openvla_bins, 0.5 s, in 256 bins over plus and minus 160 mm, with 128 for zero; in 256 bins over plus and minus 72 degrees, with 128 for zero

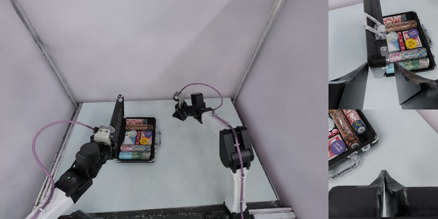R 59 31 961, -76 -3 65, 51 -64 57, 0. L -243 153 732, 9 -48 87, 99 15 -2, 46. Camera 869, 0 -66 -75

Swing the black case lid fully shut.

128 128 128 128 128 128 0 173 136 138 134 114 154 138
